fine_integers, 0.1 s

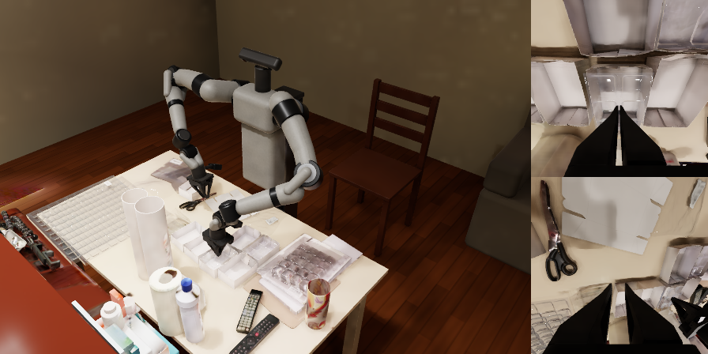R 235 -134 116, -1 26 -97, -3 97 26, 19. L 394 105 59, 1 -3 -100, 0 100 -3, 2. Base. Camera 1222 1062 1254, -62 -55 -56, -66 75 0
23497,-13357,11618,438,-31111,-4100,1934,39394,10469,5882,17,31354,-499,200,0,0,0

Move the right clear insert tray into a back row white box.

23503,-13365,11608,429,-31108,-4083,2008,39545,10408,5594,-10,31341,-239,0,-27,6,1
